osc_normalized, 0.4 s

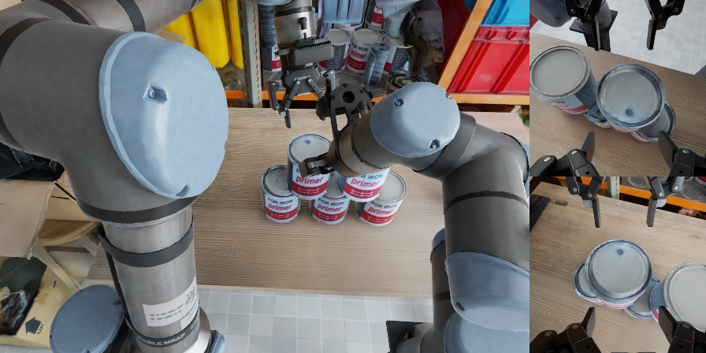R 299 -81 244, 47 16 -87, 33 -94 0, 76. L 424 -38 242, -48 -16 -86, -33 94 0, 76. Camera -109 4 754, 60 6 -80, 6 -100 -3

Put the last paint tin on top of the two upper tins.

[0.060, -0.133, 0.000, 0.000, 0.003, 0.308, -0.73, -0.018, -0.002, 0.002, 0.003, 0.002, 0.310, -0.74]
